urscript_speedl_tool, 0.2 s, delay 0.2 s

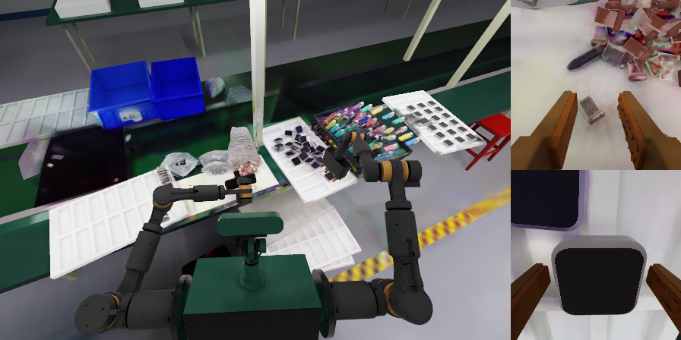R 389 960 713, 0 100 0, 44 0 -90, 59. L -95 973 681, -18 81 55, 95 0 32, 24. Camera 1001, 0 79 62, 100 0 0

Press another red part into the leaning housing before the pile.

speedl(in_tool([0.008, -0.001, 0.003, -0.04, -0.22, -0.01]), a=5) # right
rq_move(51) # right
speedl(in_tool([-0.003, 0.003, -0.003, 0.14, 0.00, -0.20]), a=5) # left
rq_move(174) # left
